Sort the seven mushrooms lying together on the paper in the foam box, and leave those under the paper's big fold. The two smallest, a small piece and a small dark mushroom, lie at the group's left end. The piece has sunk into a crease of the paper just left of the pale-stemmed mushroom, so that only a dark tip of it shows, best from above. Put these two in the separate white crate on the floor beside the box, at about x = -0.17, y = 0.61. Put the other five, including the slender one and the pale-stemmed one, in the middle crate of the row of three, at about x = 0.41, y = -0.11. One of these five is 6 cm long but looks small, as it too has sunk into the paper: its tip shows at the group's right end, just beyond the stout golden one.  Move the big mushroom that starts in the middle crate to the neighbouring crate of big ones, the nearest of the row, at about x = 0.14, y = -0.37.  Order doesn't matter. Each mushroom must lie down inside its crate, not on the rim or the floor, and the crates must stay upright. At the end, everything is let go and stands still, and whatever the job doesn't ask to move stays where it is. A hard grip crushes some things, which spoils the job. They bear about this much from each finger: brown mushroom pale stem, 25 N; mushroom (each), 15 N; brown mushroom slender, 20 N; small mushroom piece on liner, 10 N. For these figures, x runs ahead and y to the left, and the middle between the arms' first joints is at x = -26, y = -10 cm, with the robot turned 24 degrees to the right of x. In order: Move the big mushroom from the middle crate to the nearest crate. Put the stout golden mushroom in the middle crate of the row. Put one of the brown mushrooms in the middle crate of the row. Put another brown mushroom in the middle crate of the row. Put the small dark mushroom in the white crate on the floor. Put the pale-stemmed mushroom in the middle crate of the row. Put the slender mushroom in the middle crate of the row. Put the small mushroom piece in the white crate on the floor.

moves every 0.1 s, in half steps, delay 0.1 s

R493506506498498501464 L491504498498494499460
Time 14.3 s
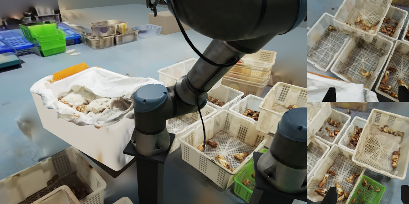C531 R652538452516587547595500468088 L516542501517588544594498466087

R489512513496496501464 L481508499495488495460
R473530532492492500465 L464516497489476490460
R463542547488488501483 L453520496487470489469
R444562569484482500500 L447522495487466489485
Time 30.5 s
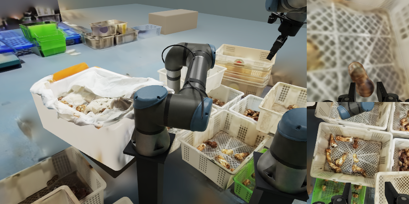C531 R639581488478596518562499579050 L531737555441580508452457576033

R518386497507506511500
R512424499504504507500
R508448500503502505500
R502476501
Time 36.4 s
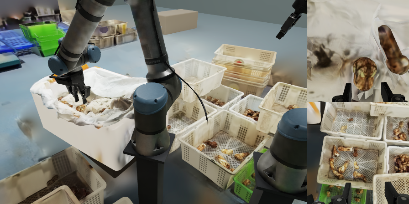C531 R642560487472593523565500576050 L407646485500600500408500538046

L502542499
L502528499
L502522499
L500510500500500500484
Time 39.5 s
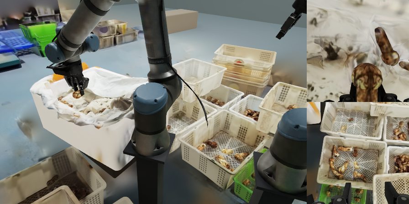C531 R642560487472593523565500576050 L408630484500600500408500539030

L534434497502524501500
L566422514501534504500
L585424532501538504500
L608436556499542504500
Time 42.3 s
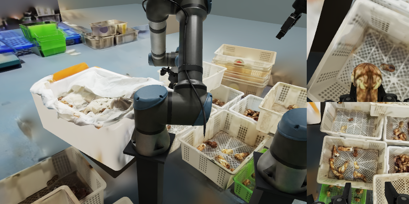C531 R642560487472593523565500576050 L526675542473596487531521593030

L553640490490522501500
L550642487491522498500
L547644483491520498500
L544642480489518497500
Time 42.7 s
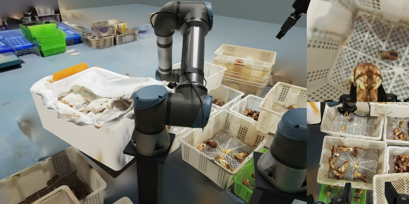C531 R642560487472593523565500576050 L536701540472595485544526586030

L544640478488518495500
L540624477490516494500
L536612478490512494500
L530590480490510494500
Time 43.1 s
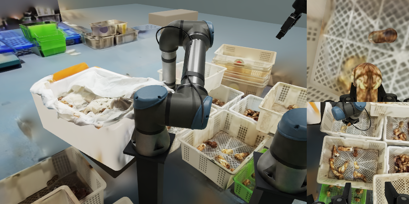C531 R642560487472593523565500576050 L544725537473595482554530579030

L526580481490508492500
L518556483492506494500
L513544486495504497500
L506522492496502499516
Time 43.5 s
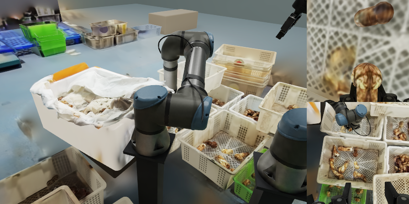C531 R642560487472593523565500576050 L548738534476595478559532574030

L503510495498502501516
L499502498498500501515
L497502497
hold
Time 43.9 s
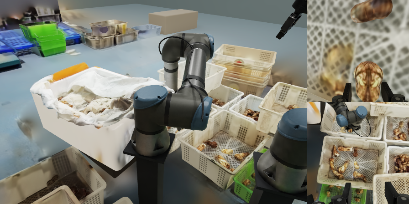C531 R642560487472593523565500576050 L549739534476594478559533574046

L497502497
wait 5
L498488501502498501500
L494478502505494503500
L485444506508484506500
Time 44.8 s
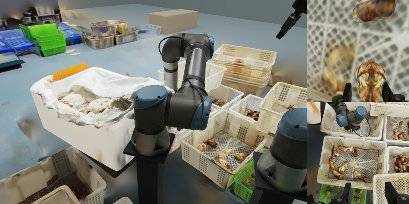C531 R642560487472593523565500576050 L548739533475594478558533574046

L478418512510478508500
L467384517513470511500
L461370518516464512500
L454356520515460510500
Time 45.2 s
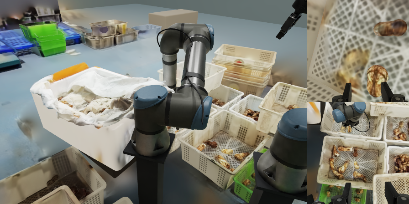C531 R642560487472593523565500576050 L543724534473594480544531584046

L450356521513458509500
L446356522512458507500
L443358521512458505500
L438360516513458503500
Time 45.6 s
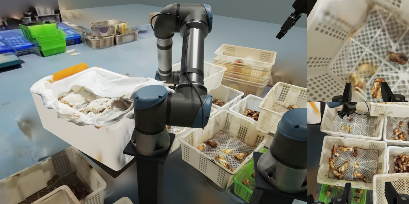C531 R642560487472593523565500576050 L534698537473594480519526595046

L438362514513458501500
L433362513515456500500
L431360512515456500500
L426360509514454498500
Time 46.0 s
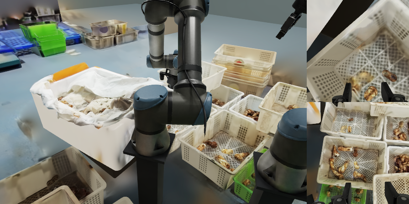C531 R642560487472593523565500576050 L522673539477595481492518598046

L425362507512456499500
L423364506512454499500
L420366504512454499500
L417368499512454497500
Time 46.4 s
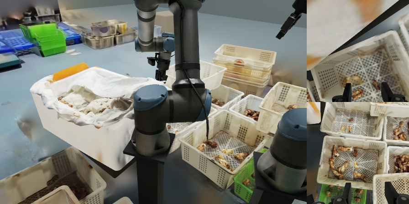C531 R642560487472593523565500576050 L508649540483597482464511593046

L414370496510454497500
L409376491508454498500
L404386488508456500500
L396404475508458500500
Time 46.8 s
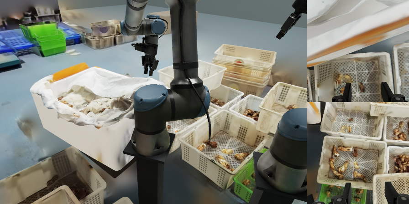C531 R642560487472593523565500576050 L491626539489598483438507578046

L392418466508460500500
L382442450506460500500
L375456442506462500500
L369474433506462500500
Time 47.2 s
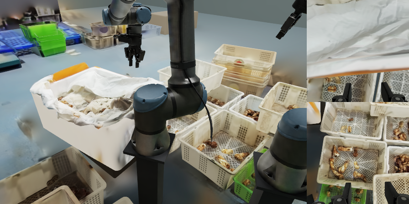C531 R642560487472593523565500576050 L470613532493599485420504560046

L368480429506464500500
L367490427504464501500
L365494426504466501500
L367500425502466499500
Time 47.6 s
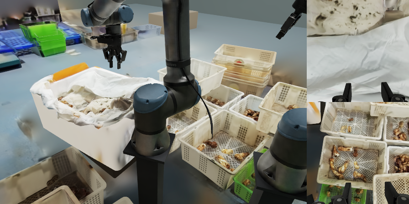C531 R642560487472593523565500576050 L446610519496599486408502540046

L367502425502466501500
L369508425502466501500
L367514425502466501500
L370524422500468500500
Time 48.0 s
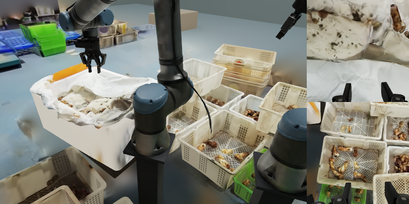C531 R642560487472593523565500576050 L421611505498599487402501519046

L371528424500468500500
L384546429498470501500
L396560434499474502500
L434576453499484502500
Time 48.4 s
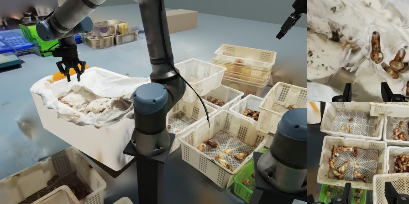C531 R642560487472593523565500576050 L398618491501599486400501500046

L462582466501490502500
L492566484
L496546491
L499518498
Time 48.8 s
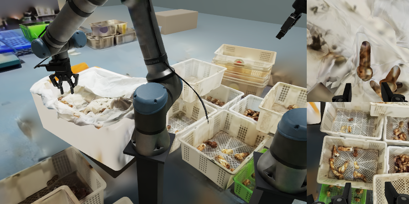C531 R642560487472593523565500576050 L392631485501599486400500493046

L500508500
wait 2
L500508500
L499518498500498500500
L498542494500494500500
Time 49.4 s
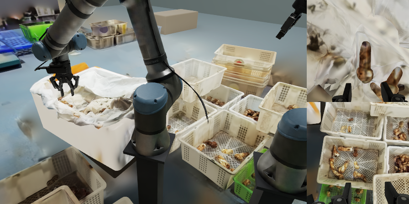C531 R642560487472593523565500576050 L391634485501599486400500493046

L497556490500490500500
L499564490500492500500
L500560492
L500550494
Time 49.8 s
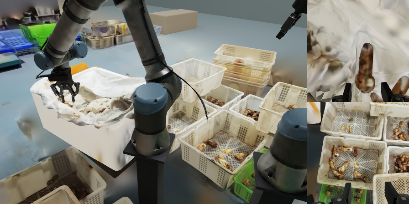C531 R642560487472593523565500576050 L391644483501599486401500489046

L500540494
L501528496
L501522498
L500512500500500500488
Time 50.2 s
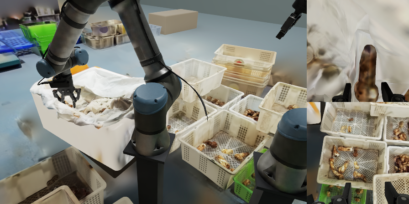C531 R642560487472593523565500576050 L391651482501599486401500489046

L500506500500500500488
L500500500500500500488
hold
hold
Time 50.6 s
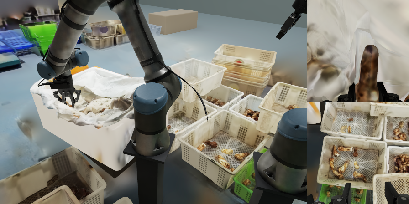C531 R642560487472593523565500576050 L391652482502599486401500489034

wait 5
L498494501
L498486501
L499472502
L497462505
L496442509
L497428513
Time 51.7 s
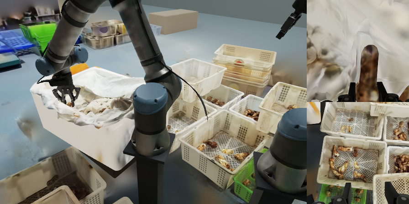C531 R642560487472593523565500576050 L392647482502599486401500488033

L497420513
L497426513
L497446511
L498462509
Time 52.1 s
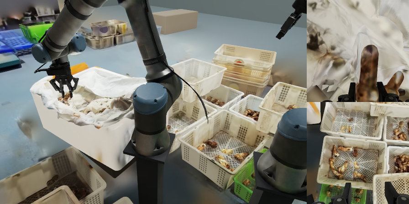C531 R642560487472593523565500576050 L391634484502599486401500488033

L499482504
L499490502
L499496502
L499496502
